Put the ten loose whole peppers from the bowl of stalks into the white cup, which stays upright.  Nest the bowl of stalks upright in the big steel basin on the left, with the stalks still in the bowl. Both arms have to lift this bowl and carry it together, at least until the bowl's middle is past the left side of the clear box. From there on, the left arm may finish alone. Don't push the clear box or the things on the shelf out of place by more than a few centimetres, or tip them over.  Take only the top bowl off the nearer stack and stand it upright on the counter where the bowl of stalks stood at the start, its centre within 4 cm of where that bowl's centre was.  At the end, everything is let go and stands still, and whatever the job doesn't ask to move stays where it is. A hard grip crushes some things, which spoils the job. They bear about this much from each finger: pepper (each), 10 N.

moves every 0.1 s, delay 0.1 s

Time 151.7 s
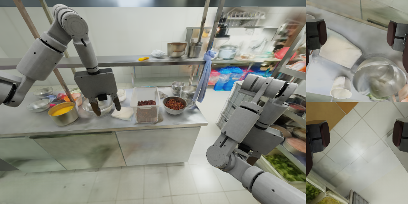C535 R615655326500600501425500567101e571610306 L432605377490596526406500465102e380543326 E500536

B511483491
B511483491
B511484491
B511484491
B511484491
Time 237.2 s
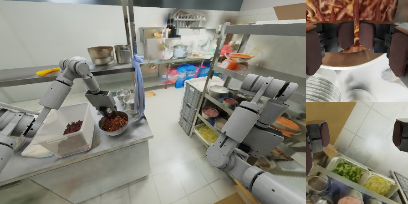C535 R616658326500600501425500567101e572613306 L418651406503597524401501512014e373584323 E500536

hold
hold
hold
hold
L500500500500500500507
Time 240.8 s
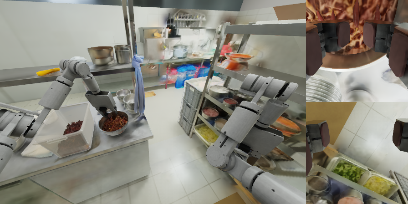C535 R616658326500600501425500567101e572613306 L418652405503597523401500512028e373585323 E500536

L501503495
L501503495498500500500
L500503496
L500502497
L500502496499500501500
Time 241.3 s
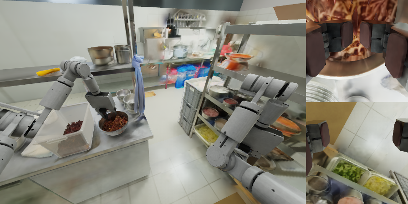C535 R616658326500600501425500567101e572613306 L417653403503598521401500511022e374585323 E500536

L500502497499500501505
L500502500
L500502500
L500502500500500500507
L500503500
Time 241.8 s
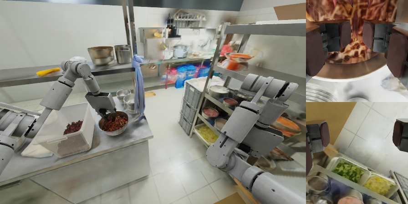C535 R616658326500600501425500567101e572613306 L417654402502598520401500512027e374585323 E500536

L501503500
L501503500500500500507
L500503500
L500503500
L500502500500500500506
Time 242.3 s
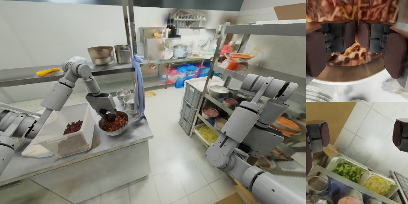C535 R616658326500600501425500567101e572613306 L418656402502598519401500511024e374586323 E500536

L500502500
L500502500
L500502500500500500505
L500502500
hold
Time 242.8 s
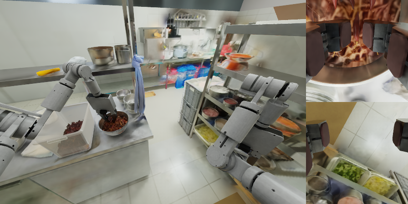C535 R616658326500600501425500567101e572613306 L418656402502598519401500512025e374587323 E500536

hold
hold
hold
hold
hold
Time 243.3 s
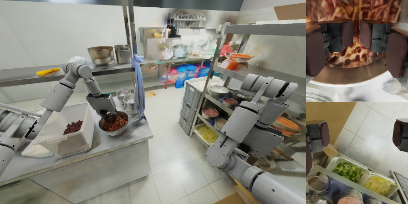C535 R616658326500600501425500567101e572613306 L418657402502598519401500512024e374587323 E500536

hold
hold
hold
hold
hold
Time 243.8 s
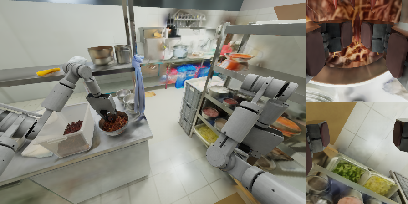C535 R616658326500600501425500567101e572613306 L418657402502598519401500512025e374587323 E500536

hold
hold
hold
hold
hold
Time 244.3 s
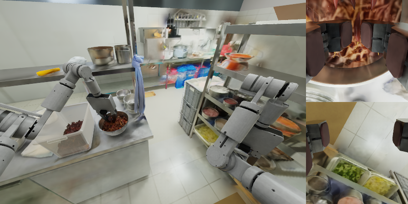C535 R616658326500600501425500567101e572613306 L418657402502598519401500512026e374587323 E500536

hold
hold
hold
L500501500500500500505
hold
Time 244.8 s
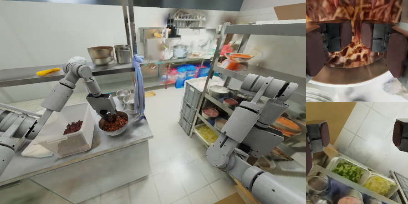C535 R616658326500600501425500567101e572613306 L418657402502598519401500512026e374587323 E500536

hold
hold
hold
hold
hold
